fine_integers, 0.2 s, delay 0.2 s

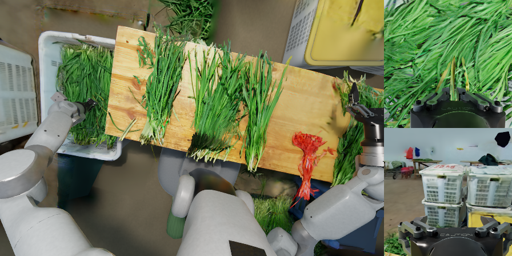R 541 -318 206, 92 28 -26, 29 -96 2, 101. L 148 696 -231, 6 13 -99, 87 -50 -2, 14. Camera 345 174 723, -18 -4 -98, 29 -96 -1
54106,-31756,20624,-23398,-3649,-17977,10100,14847,69631,-23055,-26432,-15266,-1748,1392

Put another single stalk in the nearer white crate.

54106,-31757,20624,-23398,-3649,-17977,10100,16910,66825,-14905,-26780,-14948,-1360,1656
